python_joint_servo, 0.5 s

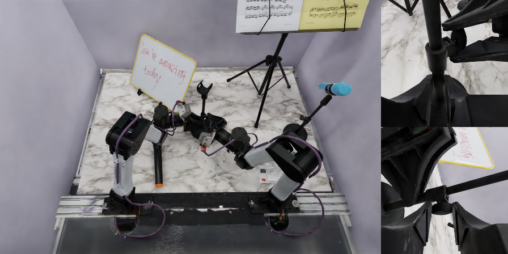R joints 40 97 25 71 -8 -67, 336 -37 143, 68 74 -2, 31 -26 91, 28. L joints -25 119 48 71 53 0, 359 -11 96, 21 -98 -1, -98 -21 0, 16. Camera -165 35 949, 50 0 -87, -1 -100 -1
right.servo_j([0.690, 1.694, 0.433, 1.240, -0.135, -1.170])
right.gripper.move(0.028)
left.servo_j([-0.443, 2.073, 0.830, 1.231, 0.917, 0.006])
left.gripper.move(0.016)

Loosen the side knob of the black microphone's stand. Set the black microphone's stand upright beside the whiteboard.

right.servo_j([0.706, 1.749, 0.387, 1.354, -0.136, -1.497])
right.gripper.move(0.058)
left.servo_j([-0.444, 2.092, 0.814, 1.143, 0.929, 0.007])
left.gripper.move(0.000)
